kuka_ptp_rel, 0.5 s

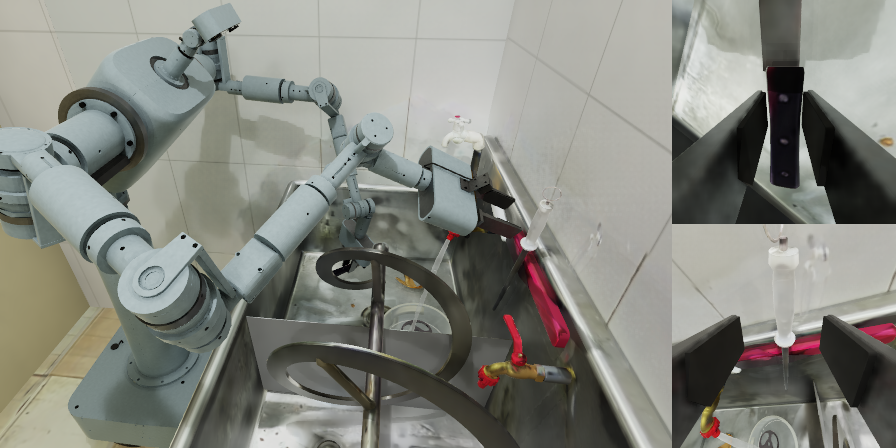R joints 32 59 28 -94 29 67 69, 769 -236 625, 90 10 -42, -2 -96 -28, 61. L joints -45 101 -121 66 50 53 -97, 457 248 71, -20 18 -96, 63 -73 -27, 26. Camera 520 -863 1018, -8 82 -56, 100 10 0

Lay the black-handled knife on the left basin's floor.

R: PTP_REL {A1 -0.86, A2 1.14, A3 -0.13, A4 4.67, A5 -0.55, A6 -4.80, A7 -2.06}
R: GRIP(59.8)
L: PTP_REL {A1 5.62, A2 -0.18, A3 -1.10, A4 -6.57, A5 2.96, A6 1.52, A7 1.46}
L: GRIP(0.0)
